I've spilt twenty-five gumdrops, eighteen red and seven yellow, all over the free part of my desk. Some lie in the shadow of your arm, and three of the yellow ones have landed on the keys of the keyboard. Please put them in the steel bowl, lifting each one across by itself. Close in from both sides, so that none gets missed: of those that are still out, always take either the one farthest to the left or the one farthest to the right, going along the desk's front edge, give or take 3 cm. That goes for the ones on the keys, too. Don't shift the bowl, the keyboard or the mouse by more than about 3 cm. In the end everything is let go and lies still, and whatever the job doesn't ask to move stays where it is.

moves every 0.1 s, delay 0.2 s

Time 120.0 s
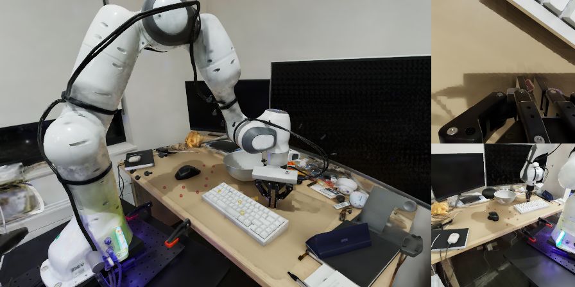C520 R546630423500600500406500535009e469481398

R499499499500500500491
R499499499500500500491
hold
R499492500
R498484501
R495467508
R491452515
R482435527
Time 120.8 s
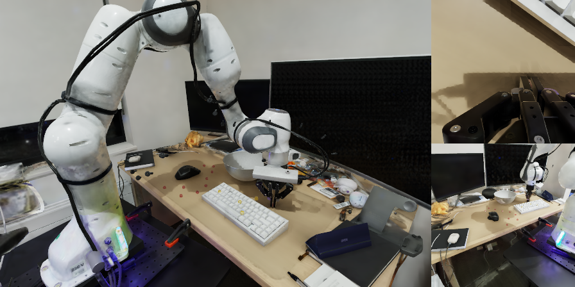C520 R547628423501600501406500535009e468480397

R474425537
R466424548
R461429555498502501491
R457448560497502501491
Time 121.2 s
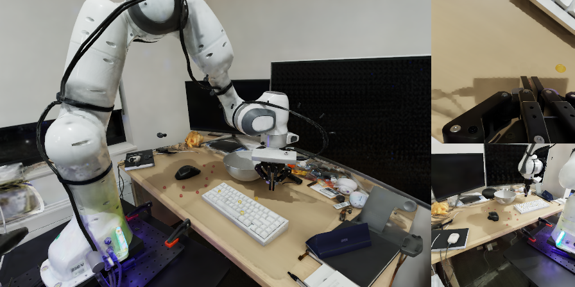C520 R545611434501600503406500533009e459474396

R456465563497502501491
R459497561496502501491
R463522558496502502491
R472543546496503502491
